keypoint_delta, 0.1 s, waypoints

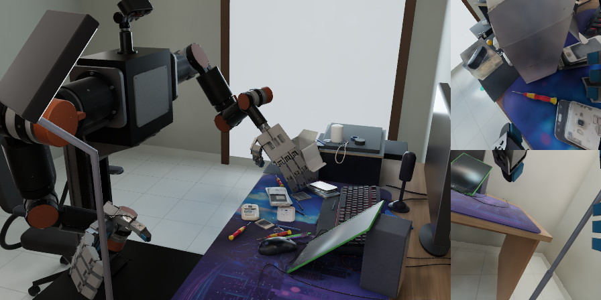R -240 650 1009, 88 36 -32, 43 -31 85, 142, tips -102 -34 149, -164 -200 127, -135 -219 125, -105 -237 123. L 195 673 1641, 16 66 73, 87 25 -42, 143, tips -105 35 147, -154 200 130, -127 222 126, -94 234 127. Camera 754, 0 34 94, 100 0 0

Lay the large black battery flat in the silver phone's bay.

L499502500503502495493506497t501500500i500500500m500500500r500500500
